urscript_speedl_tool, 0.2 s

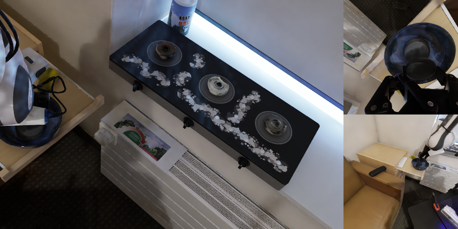R -254 811 521, -3 98 22, -99 0 -11, 64. Camera 885, 15 82 56, 98 -18 0

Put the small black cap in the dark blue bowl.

speedl(in_tool([0.002, 0.017, 0.012, -0.02, 0.01, 0.00]), a=5)
rq_move(187)
